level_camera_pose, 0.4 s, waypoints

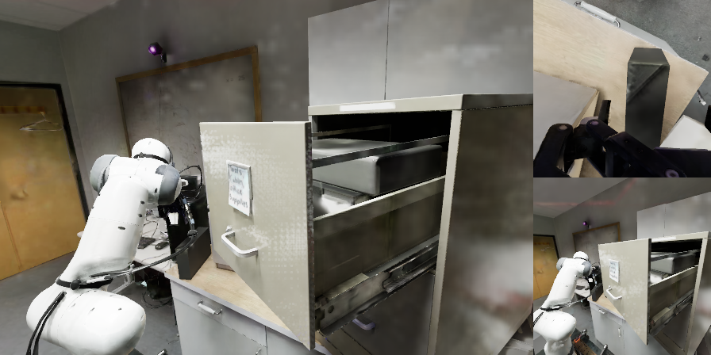R -437 476 1151, 12 99 2, -97 12 21, 87. Camera 756, -1 23 97, 100 5 0
R391619538512599502403512521087

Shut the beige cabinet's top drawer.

R390615528513599496403514521088
